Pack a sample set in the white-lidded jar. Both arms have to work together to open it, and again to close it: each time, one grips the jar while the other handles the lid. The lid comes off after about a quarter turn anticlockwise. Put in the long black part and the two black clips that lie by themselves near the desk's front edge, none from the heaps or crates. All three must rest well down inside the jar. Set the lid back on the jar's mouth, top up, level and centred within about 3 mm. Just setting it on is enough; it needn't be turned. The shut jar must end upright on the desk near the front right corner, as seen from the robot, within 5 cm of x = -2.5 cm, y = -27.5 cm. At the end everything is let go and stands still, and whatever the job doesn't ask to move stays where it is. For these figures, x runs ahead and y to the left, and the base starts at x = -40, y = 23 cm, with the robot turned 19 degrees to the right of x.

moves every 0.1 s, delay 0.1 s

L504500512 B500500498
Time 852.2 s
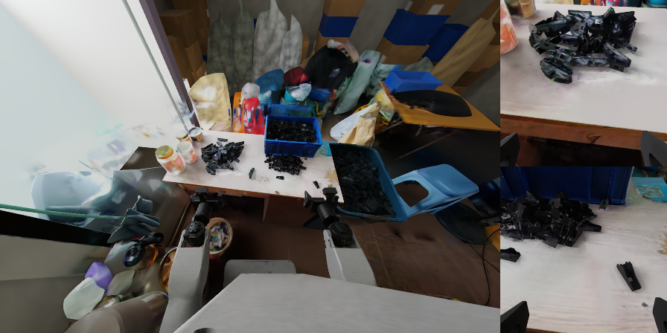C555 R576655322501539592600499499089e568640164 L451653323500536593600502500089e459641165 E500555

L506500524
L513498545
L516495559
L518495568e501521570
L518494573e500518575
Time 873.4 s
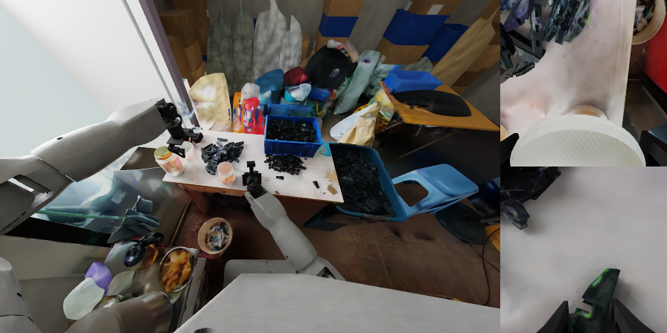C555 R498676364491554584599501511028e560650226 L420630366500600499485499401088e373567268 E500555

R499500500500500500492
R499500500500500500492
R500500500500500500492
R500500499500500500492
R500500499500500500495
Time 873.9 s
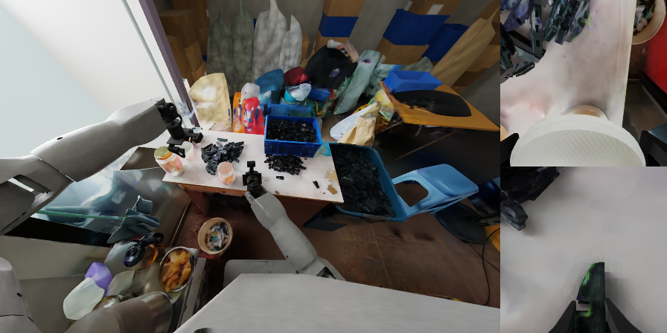C555 R498676364490554584599501511020e560649226 L420630366500600499485499401088e373567268 E500555

R500500500500500500495
R500500500500500500506
hold
R500489500
R500478500
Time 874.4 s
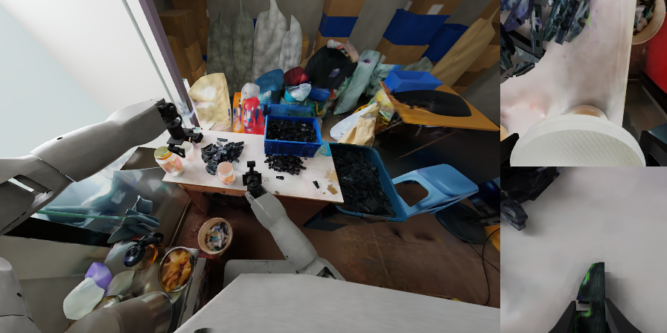C555 R498676364491554584599500511020e561649226 L420630366500600499485499401088e373567268 E500555

R498471500502492495500
R496470501504484490500
R499472502506478485500
R506470506507477484500
R505468506506475484500e566482546
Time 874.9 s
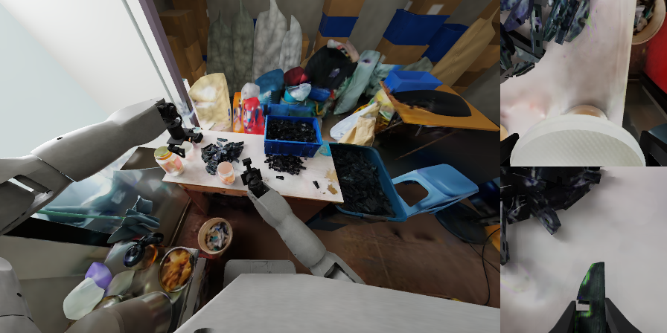C555 R495666362480554582593486533020e572648232 L420630366500600499485499401088e373567268 E500555

R501467504505474485500e566474552
R498467503503472485500e563466557
R499465504503470485500e561458562
R498464504501469484500e556449567
R496464502500467483500e551440571
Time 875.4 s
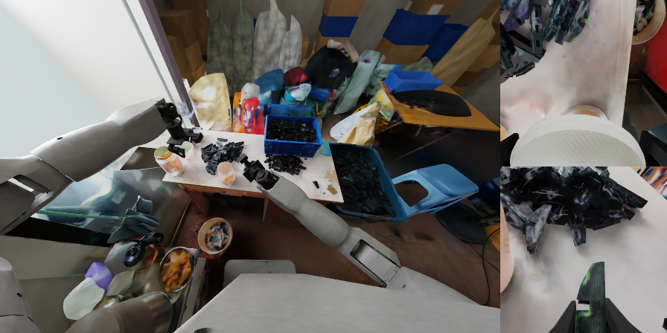C555 R493656361460557571569467565020e596638252 L420630366500600499485499401088e373567268 E500555

R493463501497465482500e545431577
R491461499495462480500e538420582
R490459498492460477500e529410588
R488457497489458475500e519399594
R485455496486456470500e505387600
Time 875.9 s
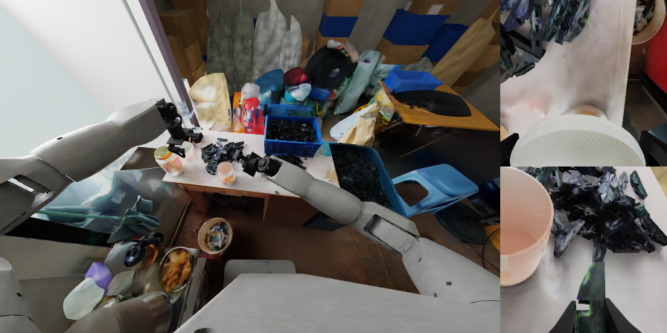C555 R487647359447567552536462585020e606621273 L420630366500600499485499401088e373567268 E500555

R484454495483455466500e491375604
R480451493481455461500e472363608
R476448492478454455500e452351610
R469448490477454449500e427343609
R463447488476455443500e401337605
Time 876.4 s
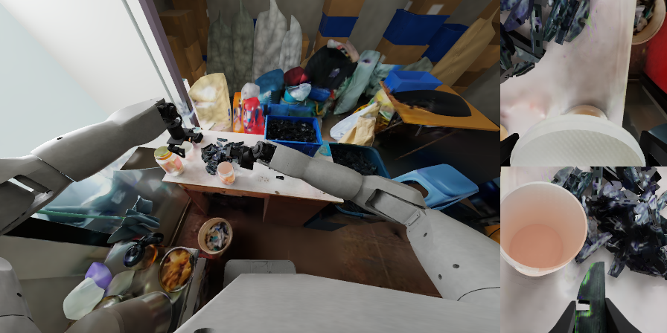C555 R481643358447578534510466594020e605606288 L420630366500600499485499401088e373567268 E500555

R461454488478458439500e383341596
R460460488480461435500e366347585
R466467491483466439500e371368570
R470474494487472445500e379389555
R479473499491478452500e396405543
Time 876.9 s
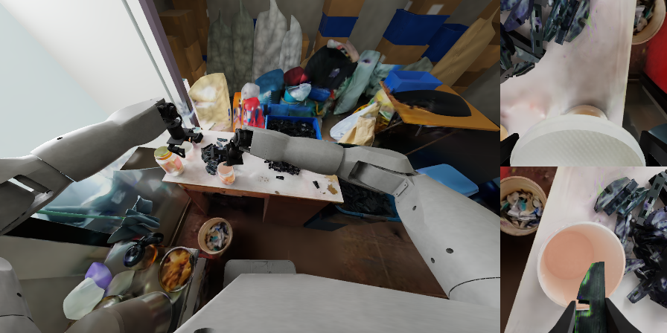C555 R470642353464593510477481596020e589588304 L420630366500600499485499401088e373567268 E500555

R486473502494483461500e415421531
R491474505497488470500e435439521
R494477506499493480500e456457512
R494483505501496491500e477476506
R496492502
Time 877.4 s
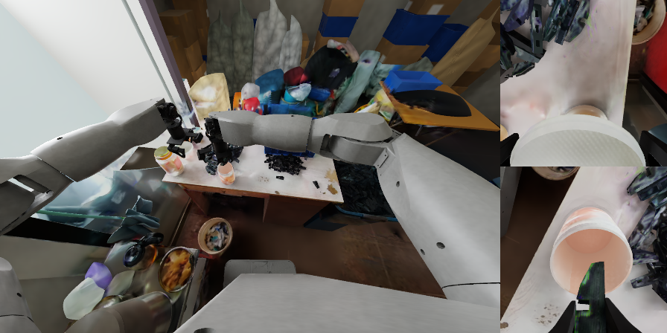C555 R465634354499600501457499590020e567568314 L420630366500600499485499401088e373567268 E500555

R503502499
R503503499
R502502499
R501501499
hold
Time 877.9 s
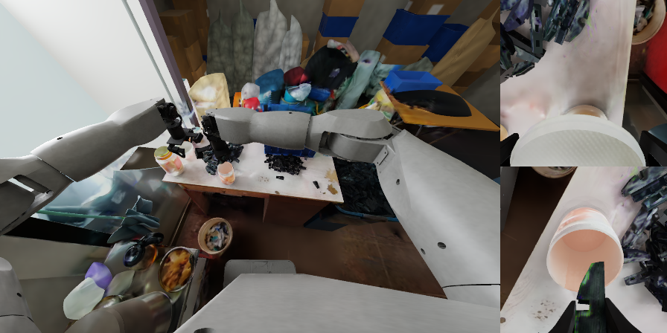C555 R465634354500600501457499590020e565566314 L420630366500600499485499401088e373567268 E500555

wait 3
R499511498
R497521497
R497531496
R497536496e494535490
R496535496e493538488
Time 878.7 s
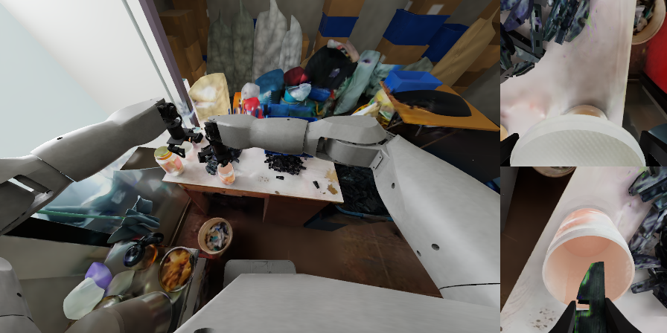C555 R466643354501600501457500590020e565571313 L420630366500600499485499401088e373567268 E500555

R496538495
R497533495
R496524498
R496515499e495520492
R496511501e495519492
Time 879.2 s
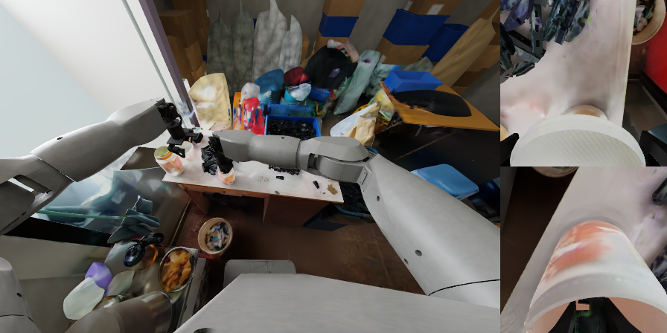C555 R466658354501600501457500590020e563584308 L420630366500600499485499401088e373567268 E500555

R496508496
R498506495
R496499498500500500514
R496497500501500500508
R496497500
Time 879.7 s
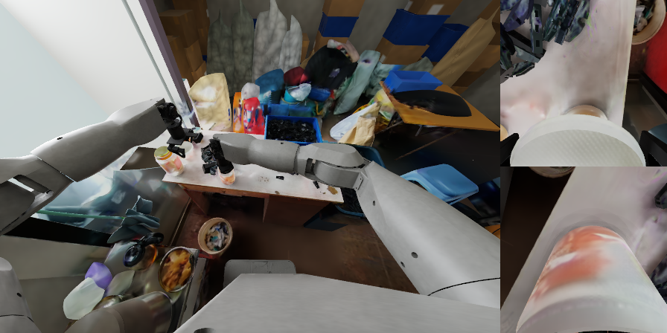C555 R465661352500600500457501590030e562588307 L420630366500600499485499401088e373567268 E500555

R498498500
R499498501
hold
hold
R500486500
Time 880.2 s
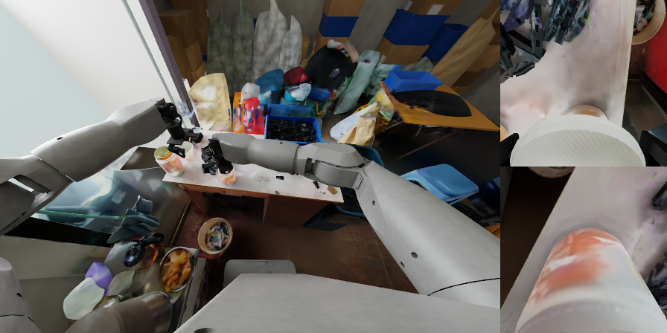C555 R465661352500600500457500590028e562587307 L420630366500600499485499401088e373567268 E500555

R500474500
R500463501
R501459504
R513469504500502502500e519491504
R524479502499502503500e530498501
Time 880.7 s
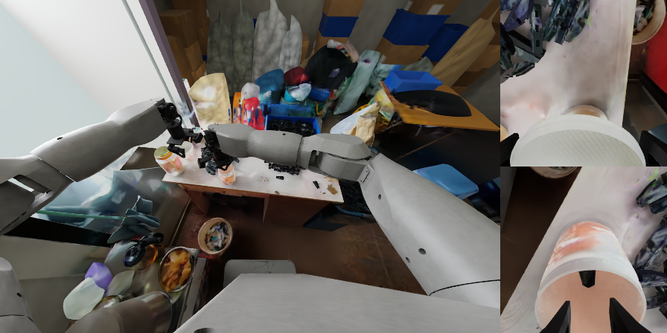C555 R464644352499600501457499590028e567582309 L420630366500600499485499401088e373567268 E500555

R545493501498506506510
R561503499498509508510
R571507500498512511506e582525479
R578509499497514513500e588530469
R584512497496516516500e593536457
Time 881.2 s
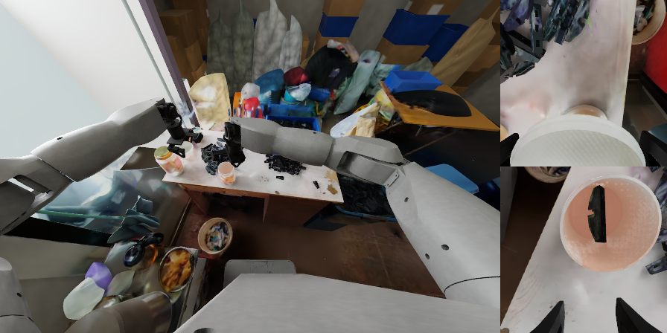C555 R483641353487599500467495594037e588586305 L420630366500600499485499401088e373567268 E500555

R592516496496518519500e597540444
R600520496496521521500e600543432
R608524495496522522500e601542420
R614529494496523523500e599541410
R619533494495524524500e595536403
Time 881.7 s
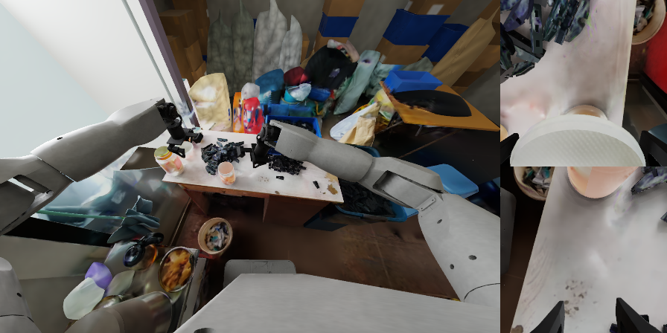C555 R504644353468595501484494598037e611596292 L420630366500600499485499401088e373567268 E500555

R622540493495525524500e589531400
R624545493496525524500e582525398
R615552493496523522500e569521406
R606557493497521520500e557518414
R586556493497518516500e541516430
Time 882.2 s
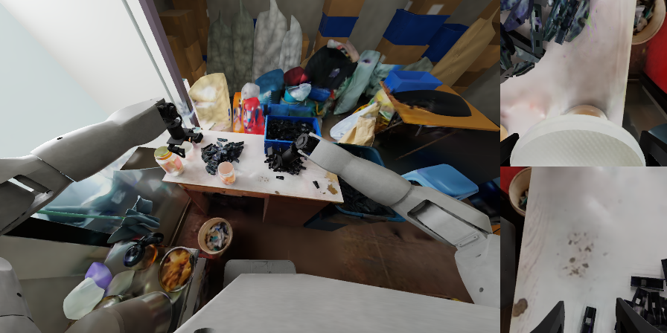C555 R531652353448585505504496600037e631605270 L420630366500600499485499401088e373567268 E500555

R567555493498514511500e527514446
R547543493498510507500e517510463
R527528492498505503500e509505479
R510512494
R498499499
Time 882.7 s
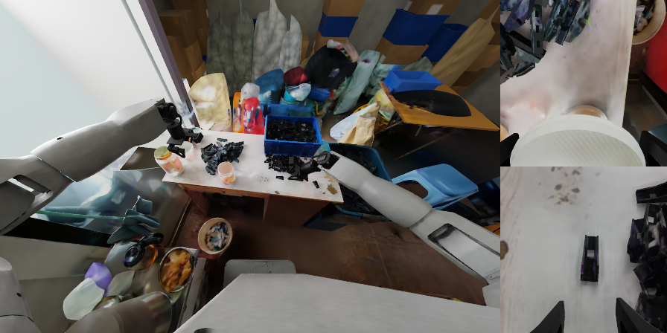C555 R551669351440579511519501598037e640609254 L420630366500600499484499401088e373567268 E500555

R498496501
R498497501
hold
hold
hold
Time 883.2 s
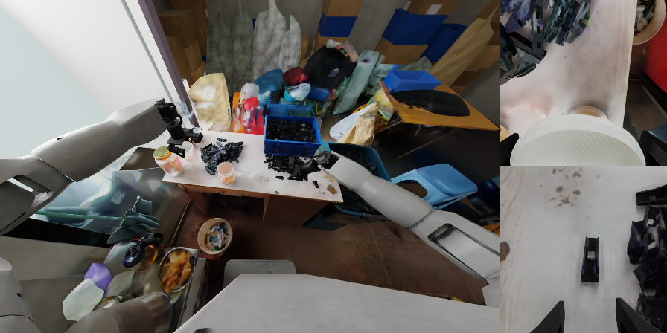C555 R550668351440579511518500598037e639610254 L420630366500600499485499401088e373567268 E500555

hold
R493505501500503500500
R487511503500507500500
R482516502499507500495
R479521498498504500495
R483520498498502500495
R488517500
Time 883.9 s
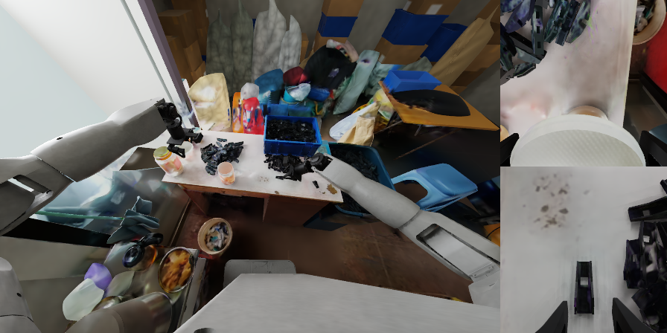C555 R543671354440578517526499597032e635614255 L420630366500600499485499401088e373567268 E500555

R494513501
R496512501
R499508500500500499495
R500505499500500499495
R501503499500500499492
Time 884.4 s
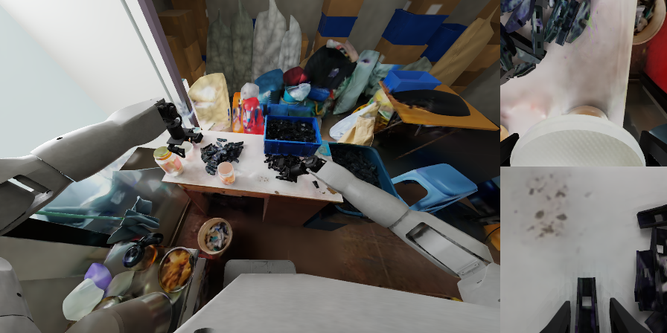C555 R540675355440578516527500596027e632616256 L420630366500600499485499401088e373567268 E500555

R501503498500500499492
R501504498500500499492
R502504499500500499492
R501503499500500500493
R501502498500500500494
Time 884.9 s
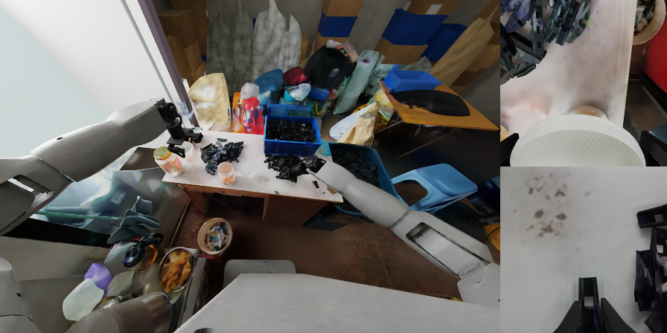C555 R540675355440579517527500596015e632616256 L420630366500600499485499401088e373567268 E500555

R501502499500500500495
R500502499499500500495
R500501499499500500506
hold
R500489499
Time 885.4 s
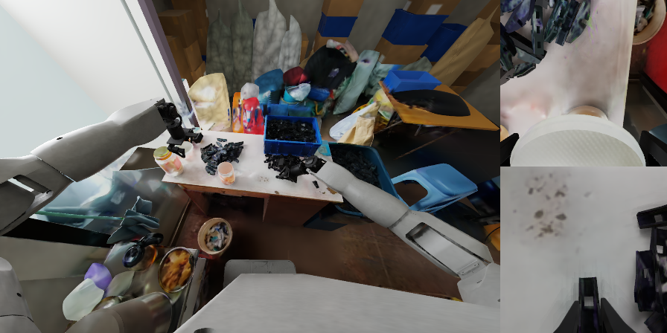C555 R540675355440578517527500596015e632616256 L420630366500600499485499401088e373567268 E500555

R499477499
R491457500501496496500
R482443502502492492500
R467433508504488489500
R455432510504486488500
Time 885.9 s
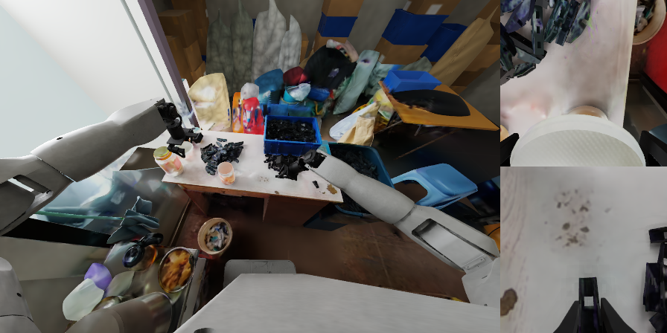C555 R536661352448585511518498598015e632611263 L420630366500600499485499401088e373567268 E500555

R443441506503483486500e467471562
R432442503503480483500e456465570
R423443503503478481500e443457578
R414441504504476478500e429447584
R406443506505475476500e414439587
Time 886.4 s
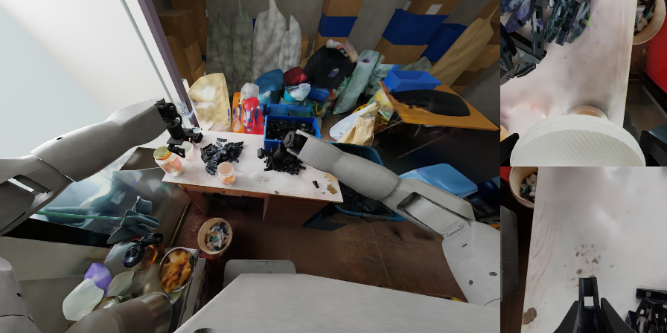C555 R518648352461592502498497600015e622602281 L420630366500600499485499401088e373567268 E500555

R397445505505473474500e398432587
R389452503505472473500e383429581
R382456503506472472500e370427574
R384467502506474474500e367432561
R387477501506476475500e364438549
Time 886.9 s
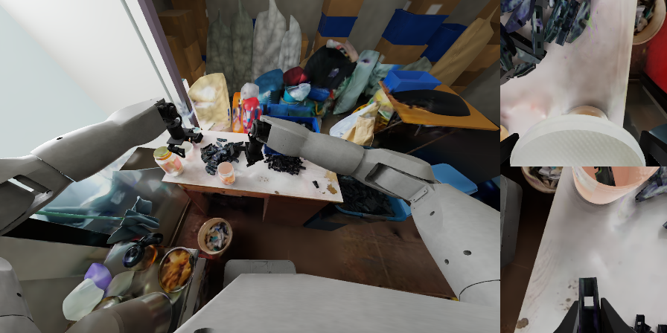C555 R495639353480598497476497597015e600590300 L420630366500600499485499401088e373567268 E500555

R400487500505480479500e379449536
R411494500505484483500e392460526
R429494500504488486500e413468518
R446493499504491490500e435475512
R464492499503494494500e457483507
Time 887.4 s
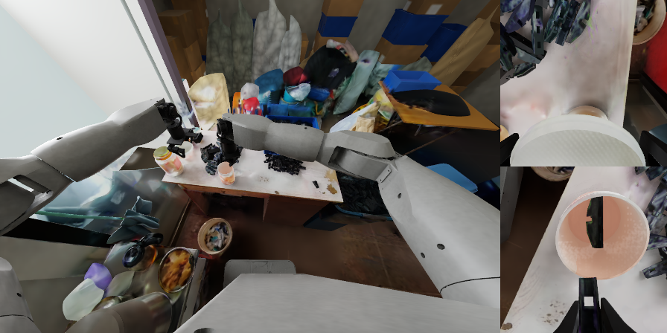C555 R473639353496600498461500592015e575580310 L420630366500600499485499401088e373567268 E500555

R480491499502497498500e479490503
R495493501
R503496504
R503497503
R501497502
